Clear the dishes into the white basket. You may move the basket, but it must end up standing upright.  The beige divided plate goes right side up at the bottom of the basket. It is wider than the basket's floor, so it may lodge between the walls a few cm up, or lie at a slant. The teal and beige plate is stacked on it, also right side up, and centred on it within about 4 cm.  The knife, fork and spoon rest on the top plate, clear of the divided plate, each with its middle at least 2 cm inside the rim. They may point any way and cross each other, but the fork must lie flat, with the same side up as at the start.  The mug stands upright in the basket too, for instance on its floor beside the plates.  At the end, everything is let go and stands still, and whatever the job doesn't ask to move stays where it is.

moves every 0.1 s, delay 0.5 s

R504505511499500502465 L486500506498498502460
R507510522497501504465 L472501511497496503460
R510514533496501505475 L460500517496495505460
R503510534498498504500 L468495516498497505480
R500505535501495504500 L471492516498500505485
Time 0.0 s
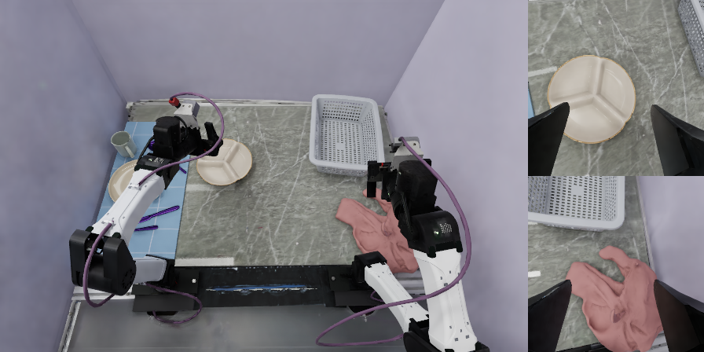C559 R589664349521547586596475491087 L462683393539539583592475469086

R500501533504495504500 L472492515498501505494
R504500534504497505500 L466494517497500505500
R503498529505498504500 L470495514498500505500
R502498529504497504500 L471498514497500505500
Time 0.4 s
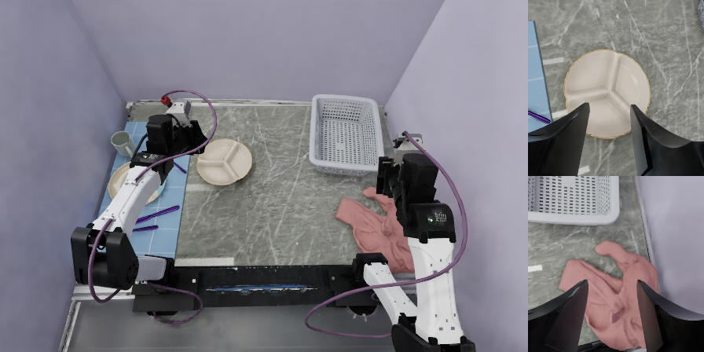C559 R593669353524554581596477486052 L452686395532545584594476477038

R503498530504497503500 L471498514497501505500
R505499531504498503500 L466498518497500505500
R504495527505498502500 L471497515498500505500
R504493527505498502500 L471499514497500505500
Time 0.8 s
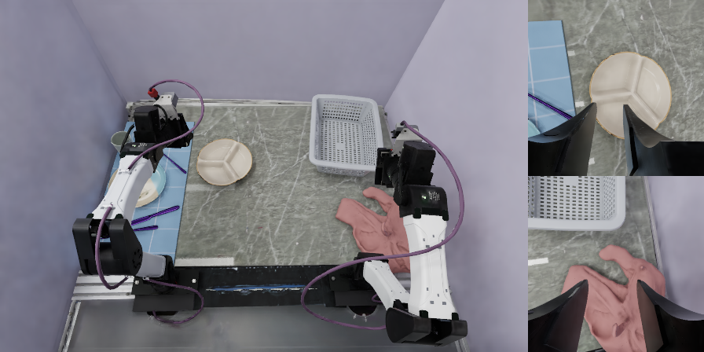C559 R594674361521559578597481488052 L441686400525549583596479483028

R505492528505499503500 L471500515497500505500
R507493531505499503500 L465501519497499505500
R505488528506499502500 L472501515498499504500
R505485529507499502500 L470503514497499504500
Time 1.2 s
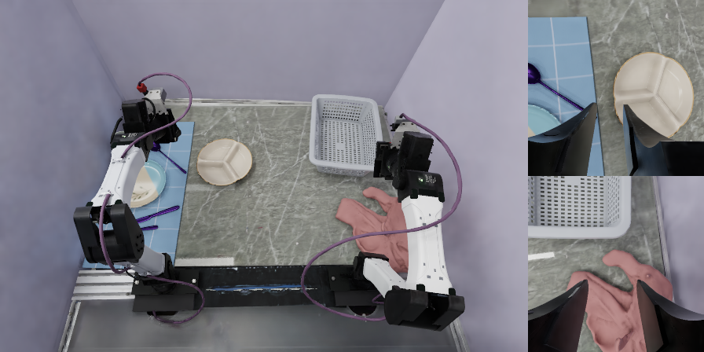C559 R596679369518563575598485489052 L430688405519555581598482489028

R505483531508499503500 L470504514497499504500
R508484534508500503500 L465503518497498505500
R509489536506500504500 L461508519496497505500
R508490536506499504500 L459511517495497505500
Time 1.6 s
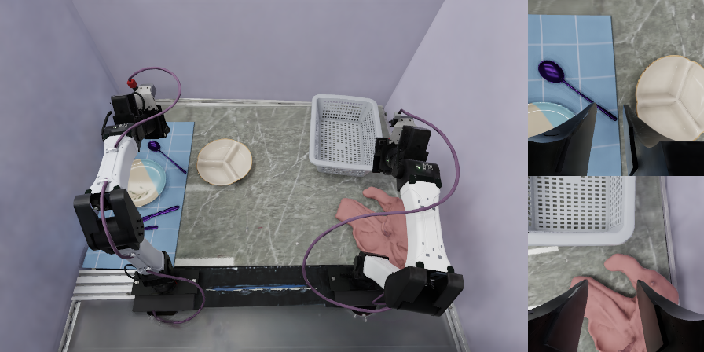C559 R597684374516568572599488489052 L420690409513560579599485495028

R507488535506499504500 L462511516495497506500
R507488536507500504500 L462512516495497506500
R507488537506500504500 L462513516495496506500
R507488535506500504500 L465511515496497505500
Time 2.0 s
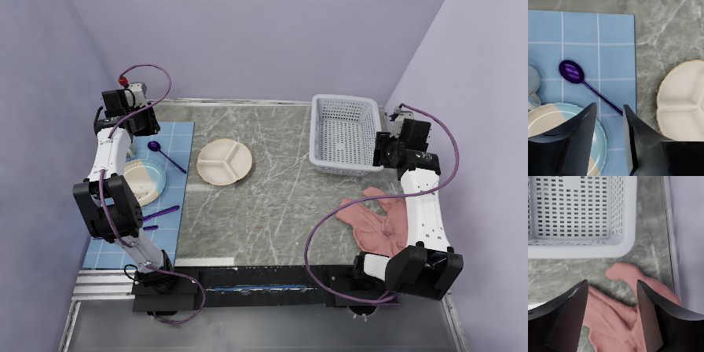C559 R599687381514570570599491489052 L410694413509564577599487500028

R508489535506500504500 L464514514495496505500
R508490535506500505500 L463516514495496505500
R507488532506500504500 L467512513496497505500
R507490535505500504500 L466515512495496505500
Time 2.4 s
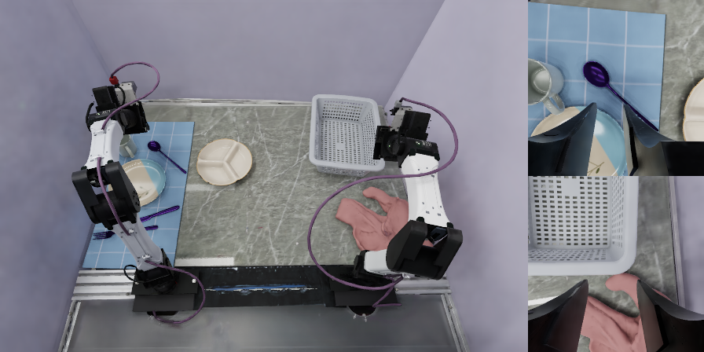C559 R602690389511573568599495490052 L398700418503569573599490505028

R508492536505500505500 L465517512495496505500
R506490532505500504500 L471512511496497504500
R507493532504500505500 L481507506497499503500
R508494533503500505500 L491501500498500502500
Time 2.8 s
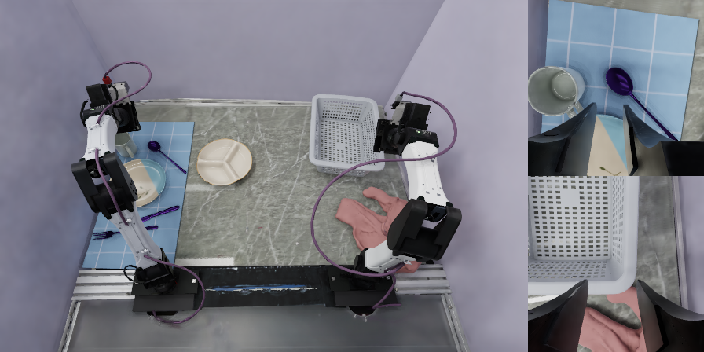C559 R604694396508575566599498489052 L388706422497572569599493511028

R509494538503499506500 L496494500
R509499537501500506500 L497491503501501503500
R508503533499500507500 L497491503501501503500
R506502530499499507500 L497490503502501503500
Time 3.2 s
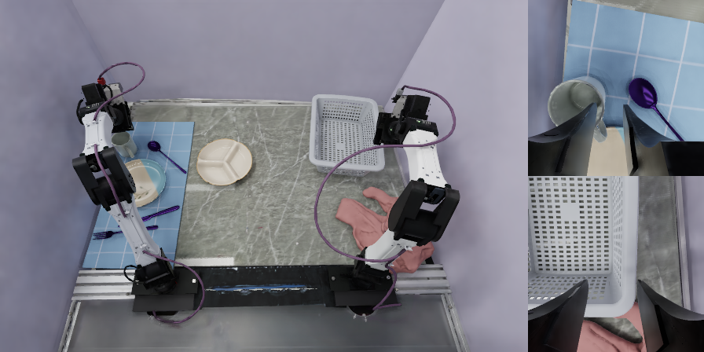C559 R606697405506577564599502489052 L378712426492576565599496516028

R503497521500499506500 L497492503502501502500
R503496517500499505500 L499496502
R502494514500500505500 L500496502
R502493517501500505500 L500497501
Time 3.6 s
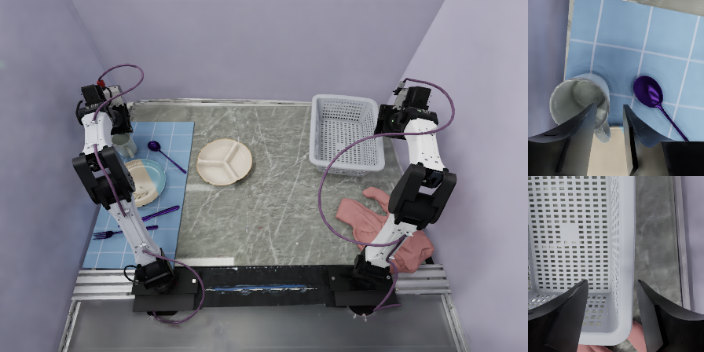C559 R609699416503577564599506488052 L377714425492577563598496517028

R502494513501500504500
R501496510500500504500
R501494508500500504500
R501492510501500503500
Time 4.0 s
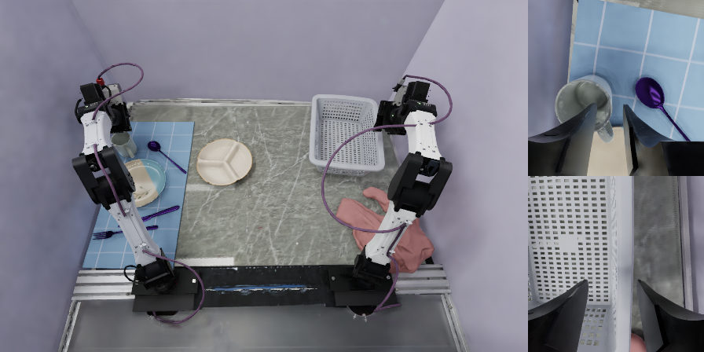C559 R611703423499579561599509489052 L377712426491576564599498516028

R501492510501500503500
R501493509501500503500
R501494509501499504500
R500493506501499503500
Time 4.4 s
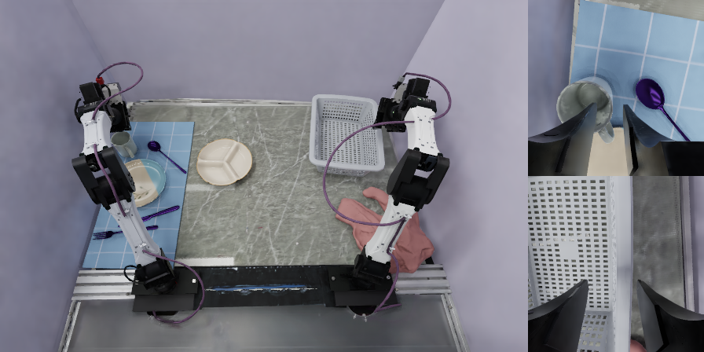C559 R612704426498580560599512488052 L377712426491576565599498516028

R500492504502500503500
R499490502502500502500
R499489502503500502500
R499489502503500502500
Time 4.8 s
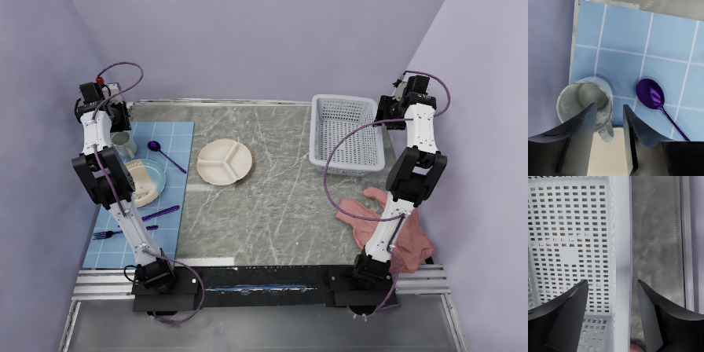C559 R613705429497581559599513488052 L377712426491576565599498516028

R499489502503500502500
R499489502
R500490502
R500491502
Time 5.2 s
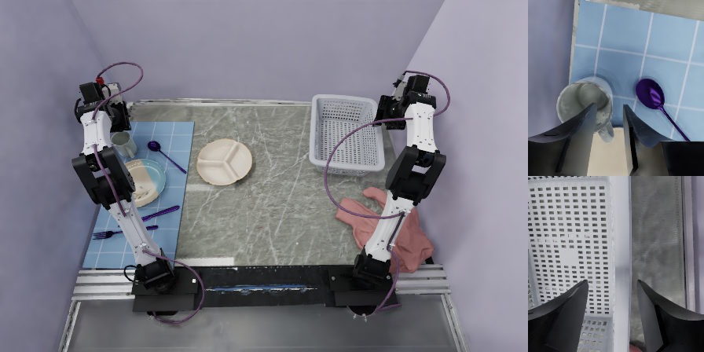C559 R613706430496581558598514488052 L377712426491576565599498516028

R500494501
R500496500
R500497499
hold
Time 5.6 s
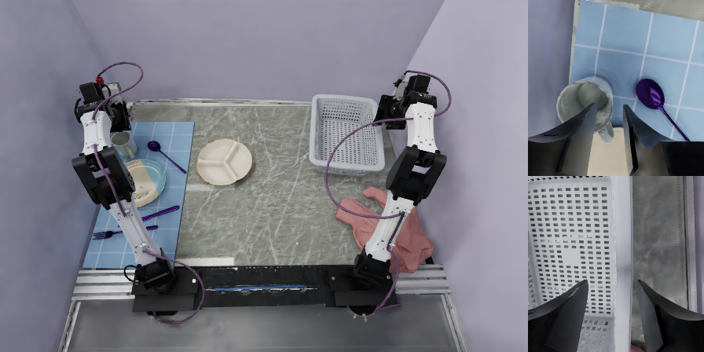C559 R613705430495581559598515488052 L377712426491576564599498516028

hold
hold
hold
hold
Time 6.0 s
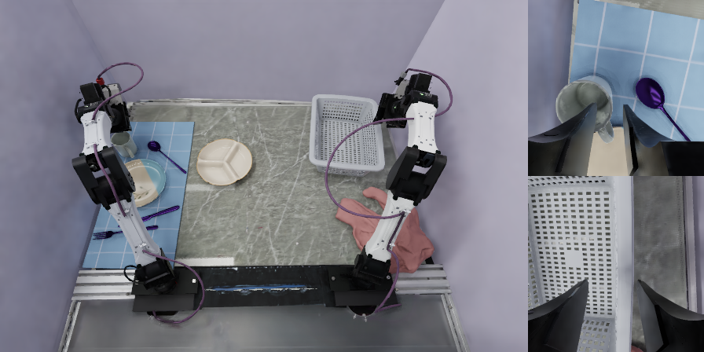C559 R613704431494580560598516489052 L377712426491576564599498516028

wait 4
R501510497 L500508500
R502518496 L500516500
R503525495 L500521500
R505524500 L499517501
R505515504503499498500 L498506504
R503510507504499498500 L498504504
R502508507504499498500 L498503504
R501510506503498498500 L498506502
R501512505502498499500 L499506502
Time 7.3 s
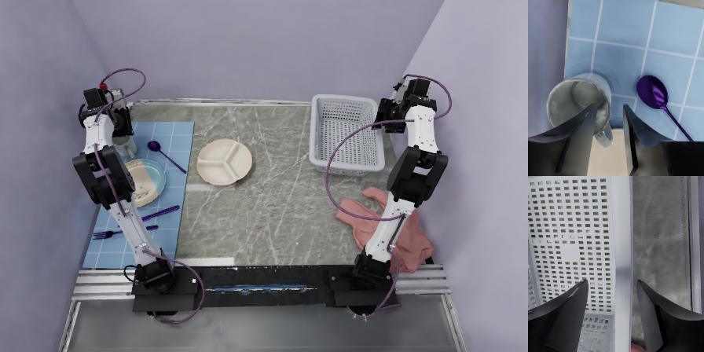C559 R613709428494582558598517487052 L377718425492578563599497516028

R501511505502498498500 L499506502
R501513504502498499500 L499506502
R500515503 L499507501
R500513503 L499505501
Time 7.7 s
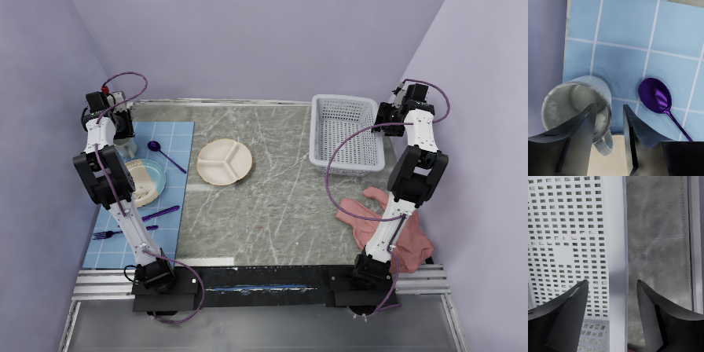C559 R614713428494581558598516487052 L377721425491577564599498516028

R500509504 L499503501
R500506504502498499500
R500506503
R500507503
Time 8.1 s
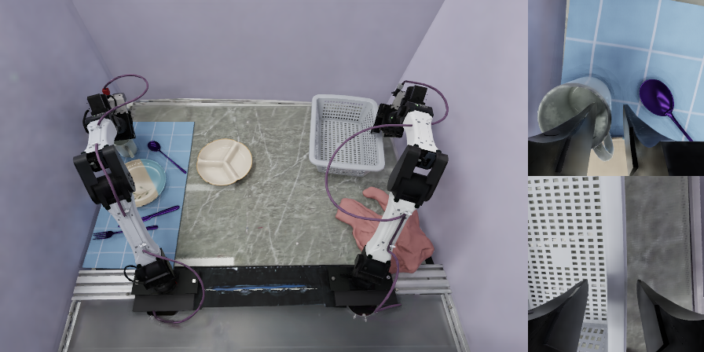C559 R614715428494581559598516487052 L377723425491576564599498516028

R500507502
R500505502
R500504502
R500502502
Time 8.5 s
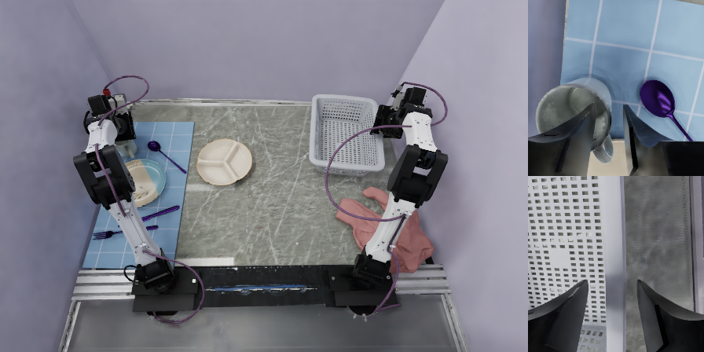C559 R614716428494581559598516487052 L377723426491576564599498516028

R500502501
R500502500
R500503499
R500503499
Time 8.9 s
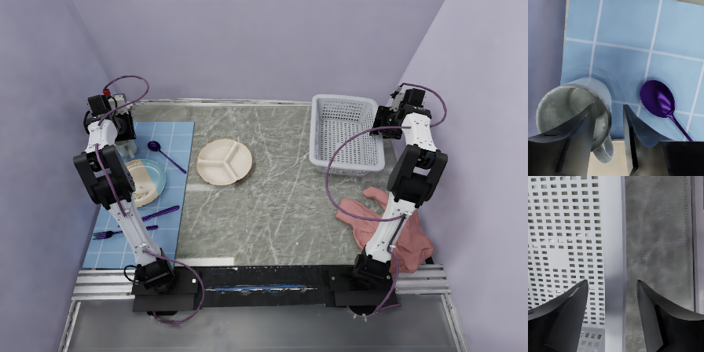C559 R614717428494580559598516488052 L377723426491576564599498516028

R500503499
R500502499
R500502499
R500502499
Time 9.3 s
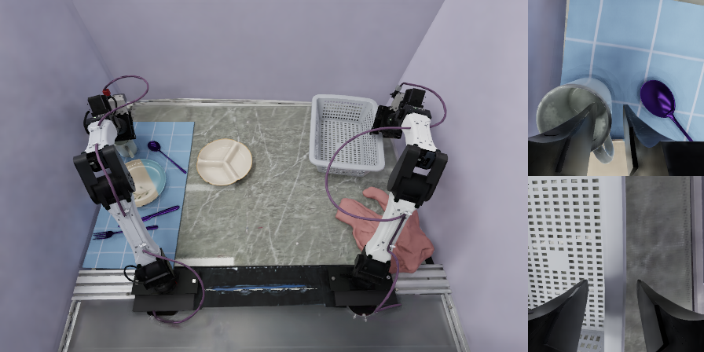C559 R614717429494579560598516489052 L377723426491576565599498516028

R500502499
R500502499
R500502499
R500502499
R500502499
R499502499
R499502499
R499502499
R499502499499501500460 L500501501500501500472
R499502499499501500460 L500501501500501500472
R499502499499501500460 L500500500500501500483
R500502499499501500480 L501501500499500500495
R500502499499501500480 L501501500499501500495
R500502499499501500480 L501501499499501500495
R500502499 L501501499
R500502499 L502501498
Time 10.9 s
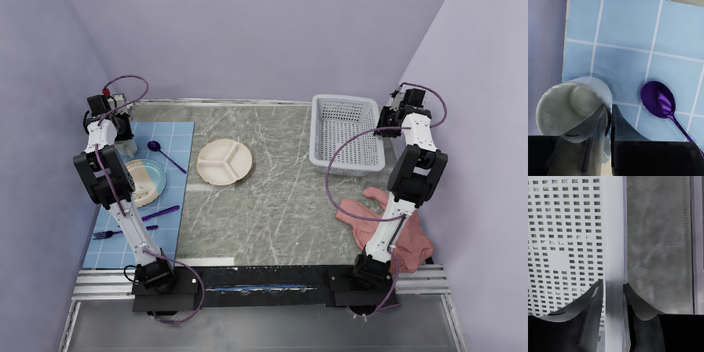C559 R614717429494579560598516489020 L377723426491576565599498516006

R501502499 L502501498
R501502499 L502501498
R501502499 L501501498
L501501498
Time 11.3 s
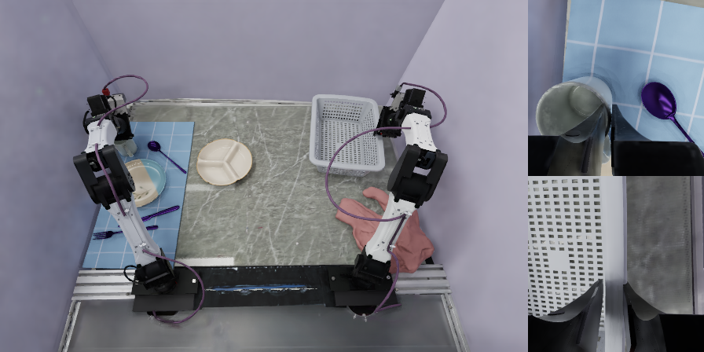C559 R614717429494579560598516489021 L376723426491576565599498516006

L501501498
L501501498
hold
hold
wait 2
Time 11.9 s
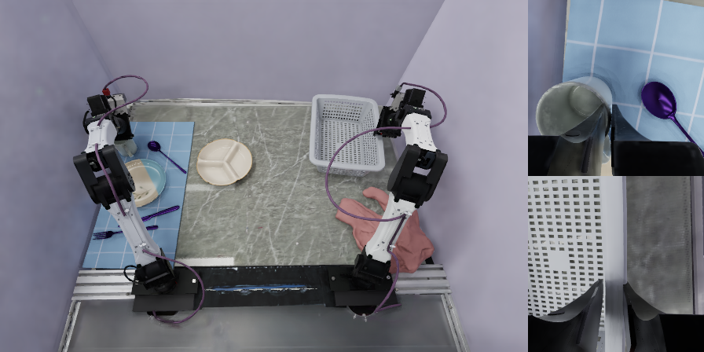C559 R614717429494579560598516489021 L376723426491576565599498515006

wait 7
R488500491500501500490
R476500482500503500490
R466499473500504499490
R458499469499504499490
R456499469499503498490
R459498469499503498490
R474498478500502497490
R476498477500503497490
R476498475500504497490
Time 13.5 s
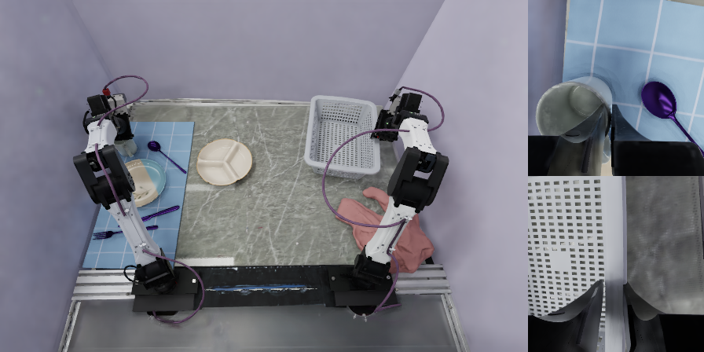C559 R609717424496579561597518484020 L376723426491576565599498515006

R471498467500504497490
R467498463500504497490
R477498473500502497490
R480498473500503497490
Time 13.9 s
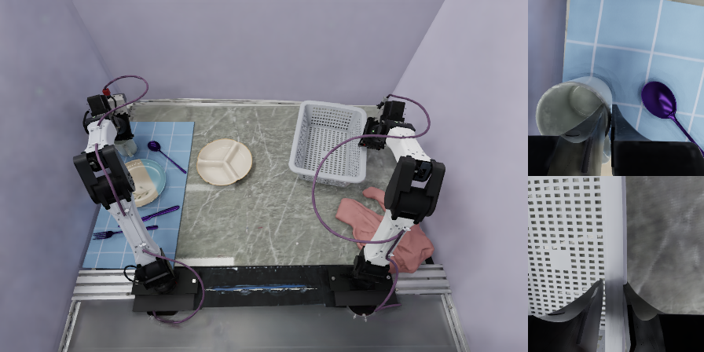C559 R597717415497580560596518480020 L376723426491576565599498515006

R481498472501503496490
R477498463501504496490
R474498458500504496490
R483498471500503496490
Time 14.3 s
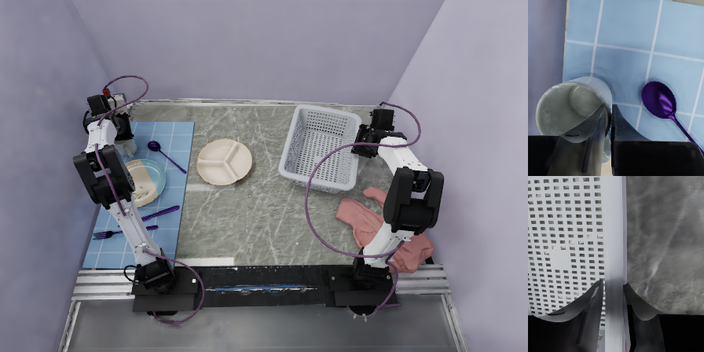C559 R588717406500580560595518476020 L376723426491576565599498515006

R487498471500504496490
R487498468500504496490
R491498471500503496490
R489498466499503496490
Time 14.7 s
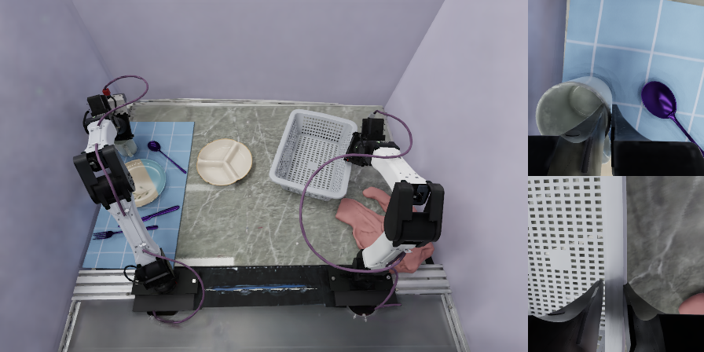C559 R582717399503580560594518472020 L376723426491576565599498515006

R488498465499504496490
R486498457500505496490
R485499452500505496490
R493498465499504496490
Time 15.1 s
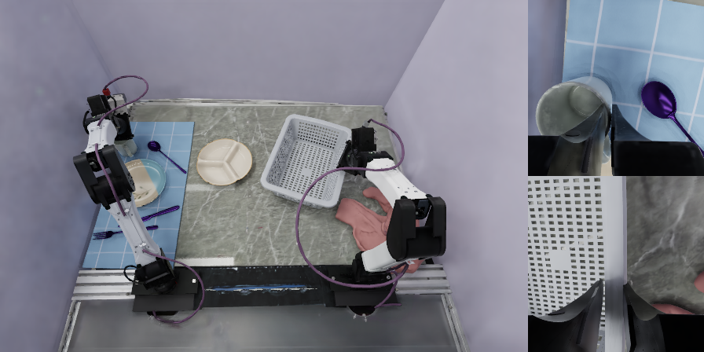C559 R574717389506579560593518468020 L376723426491576565599498515006

R496499466499505496490
R496499464499506496490
R498500469500504496490
R499499466500504495490
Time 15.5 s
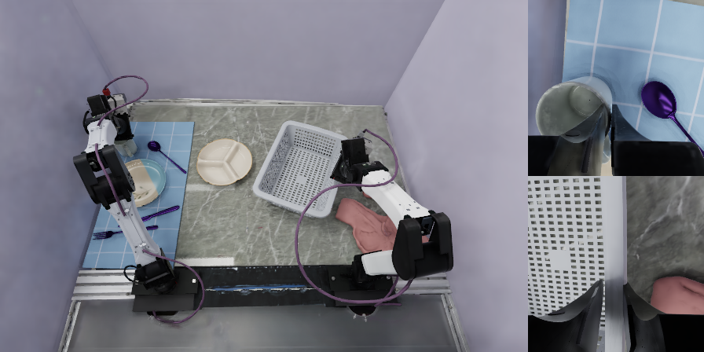C559 R569717381508579560592518465020 L376723426491576565599498515006

R502500470500504495490
R501500470500504495490
R503500477500503495490
R505500480500503495490
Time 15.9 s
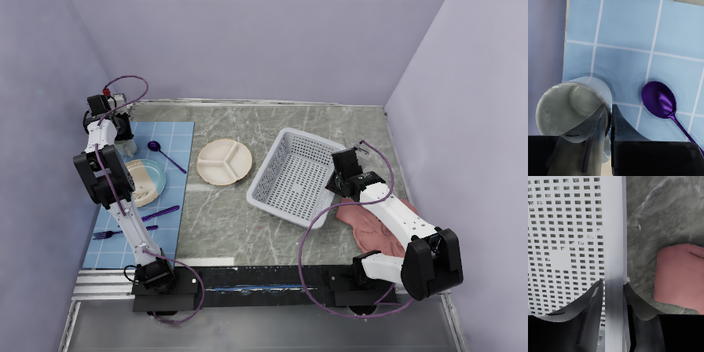C559 R564717369510580560590518461020 L376723426491576565599498515006

R506501482500503495490
R506501482500502495490
R506501483500502495490
R507501485499501495490
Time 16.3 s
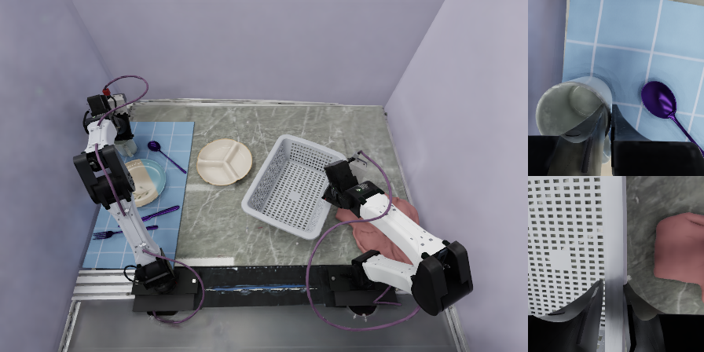C559 R561717360511580559589518459020 L376723426491576565599498515006

R506501486499501495490
R506501486499500495490
R506501485500500495490
R507501487500500495490
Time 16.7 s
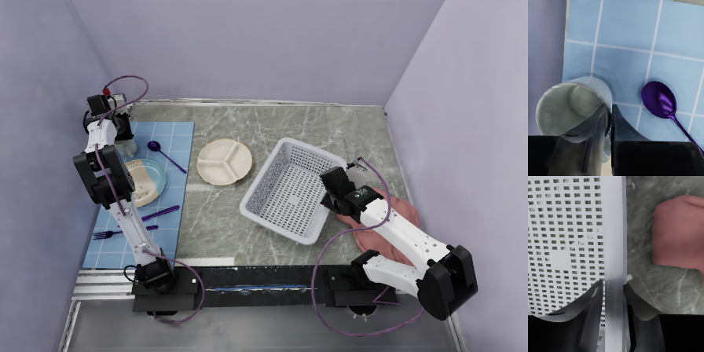C559 R560717356513580559588518456020 L376723426492576565599498515006

R508501490499499495490
R508501494499499495490
R508501495499499494490
R508501495499499494490
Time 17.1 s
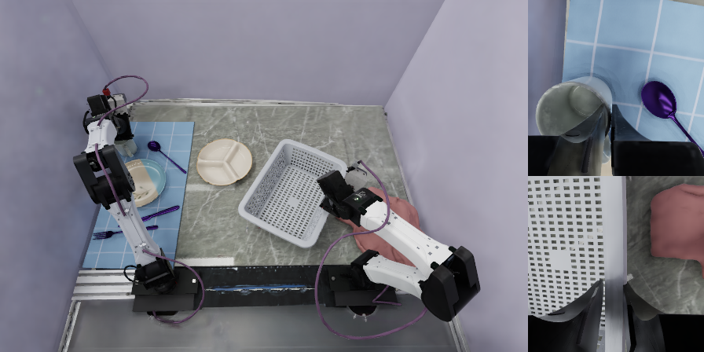C559 R559717353514580559587518454020 L376723426492576565599498515006

R508501495499499495490
R508501496499499495490
R507500497500499495490
R507500497500499495490
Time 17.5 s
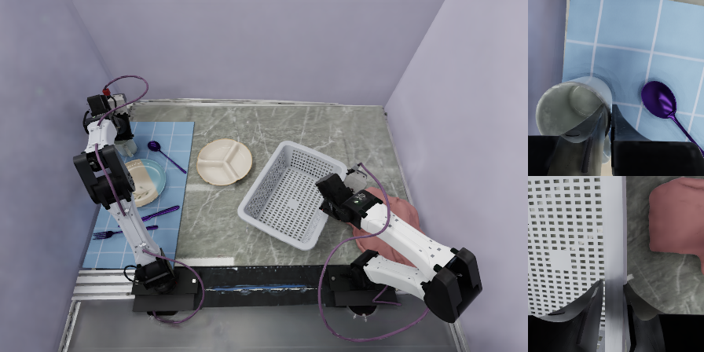C559 R559717352514579559587518454020 L376723426492576565599498515006

R507501498500499495490
R506501498500499496490
R505501499500499496490
R505501499500499497490
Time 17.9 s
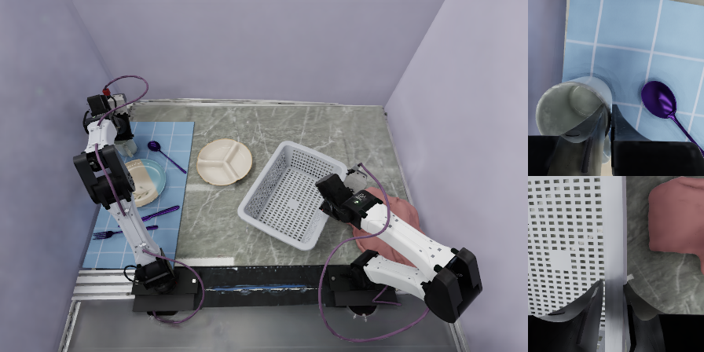C559 R559717352515579559587518454020 L376723426492576565599498515006

R504501500499499497490
R504501499
R503501499
R503502499
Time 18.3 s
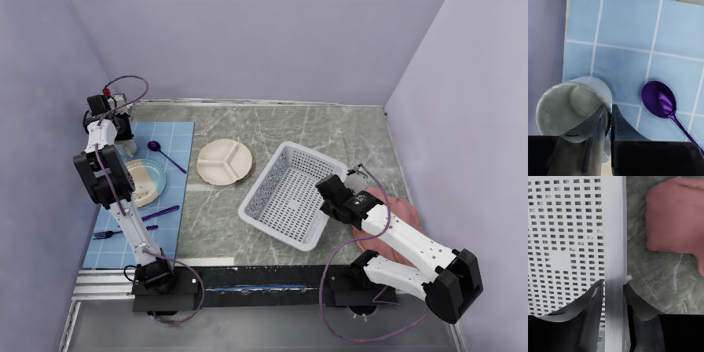C559 R560717351515579559587517454020 L376723426492576565599498515006

R503502499
R502502499
R501502499
R501502499
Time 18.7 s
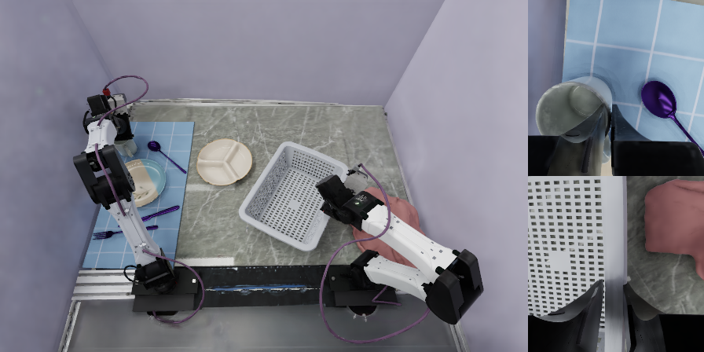C559 R560716351516579560588517455020 L376723426492576565599498515006

hold
R500501499500500500526 L501487499
R500501499500500500526 L501473498
R499500499500501501524 L501459498
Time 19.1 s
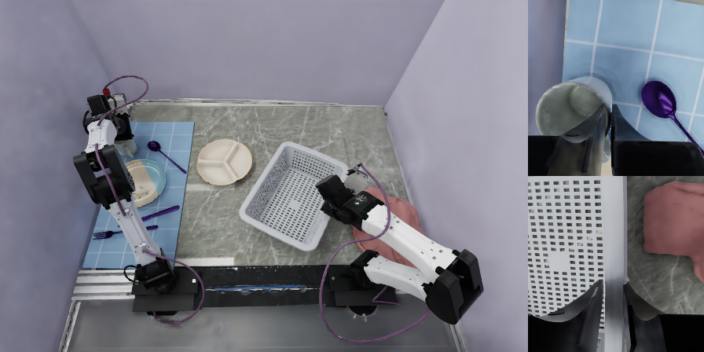C559 R560716351516578560588516455021 L376723426492576565599498515006

R488494506504502508500 L500447500
R484467510506503511500 L499434505506501503495
R484443510506503511500 L496421512511501505495
R485444510506503511500 L493428518514501507495
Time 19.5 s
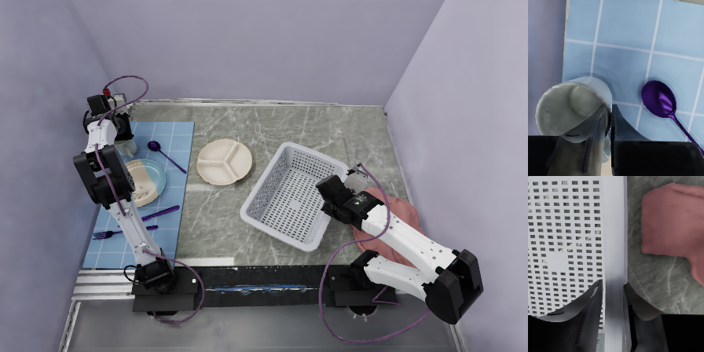C559 R561717351517578560589514456021 L376723426492576565599498515006

R493446508506500506500 L502433514516506507495
R505460500504497500500 L513439508516511506495
R511457499504496496500 L521436503516515506495
R515451502508494494500 L528433501518519507495
